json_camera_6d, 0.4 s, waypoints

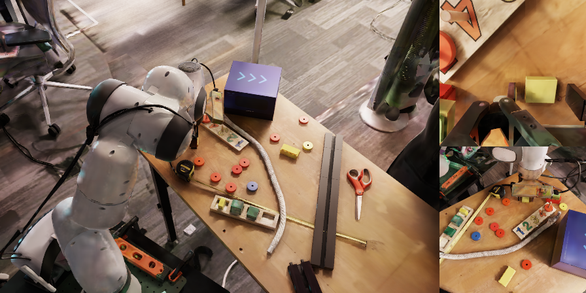R -92 -21 1460, 1 63 77, 3 77 -63, 54. Camera 1135, 0 -63 -78
{"arm": {"position": [-0.092, -0.021, 1.460], "rotation": [1.000, -0.027, 0.015, 0.031, 0.774, -0.632], "gripper": 0.054}}

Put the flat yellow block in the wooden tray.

{"arm": {"position": [-0.092, -0.021, 1.460], "rotation": [0.999, -0.030, 0.016, 0.034, 0.774, -0.633], "gripper": 0.009}}
